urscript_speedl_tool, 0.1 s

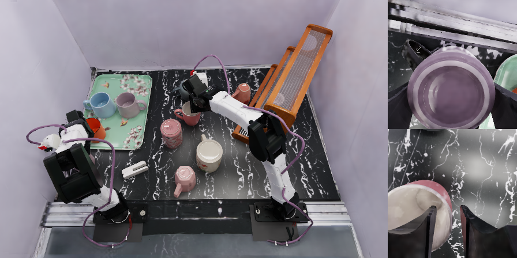R 17 859 612, -8 79 61, 99 -2 15, 33. L -478 895 388, -62 77 -14, -20 1 98, 85. Camera 953, -1 86 50, 100 1 0

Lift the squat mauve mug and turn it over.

speedl(in_tool([0.046, -0.010, -0.097, 0.05, -0.03, 0.02]), a=5) # right
rq_move(160) # right
speedl(in_tool([0.073, -0.009, -0.119, -0.02, -0.01, 0.04]), a=5) # left
rq_move(128) # left
